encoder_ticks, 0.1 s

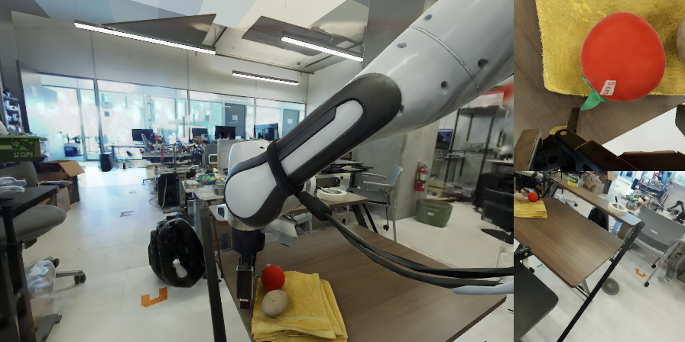R joints 27 71 1 -61 -2 131 -34, 657 357 15, -3 0 -100, -89 46 2, 89. Camera 266 513 372, 90 -39 -17, -39 -92 3
2359,2858,2061,1354,2029,3540,1659,89

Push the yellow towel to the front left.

2356,2849,2057,1323,2025,3571,1656,89
